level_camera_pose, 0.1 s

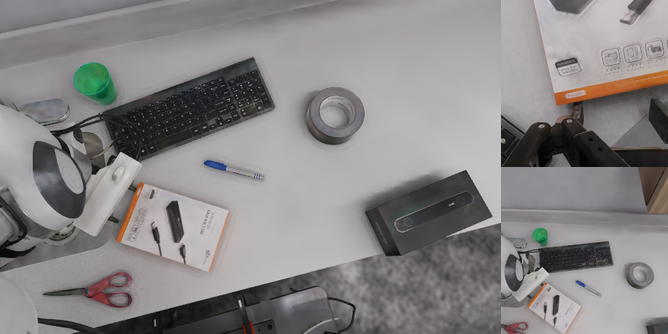R -263 729 118, 22 97 -12, -49 0 -87, 64. Camera 758, 0 97 26, 100 0 0
R434682279522597488451500413064

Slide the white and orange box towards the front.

R439682277521597488452500412064
